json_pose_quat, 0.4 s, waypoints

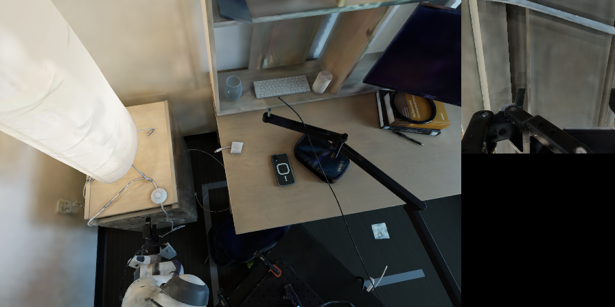R 663 134 -141, 79 -53 -29, -23 17 -96, 88. Camera 324 -60 981, 26 -27 -93, -71 -70 0
{"arm": {"position": [0.663, 0.134, -0.141], "rotation": [0.284, -0.373, 0.711, -0.524], "gripper": 0.088}}

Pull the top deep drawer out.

{"arm": {"position": [0.675, 0.125, -0.147], "rotation": [0.276, -0.377, 0.715, -0.521]}}
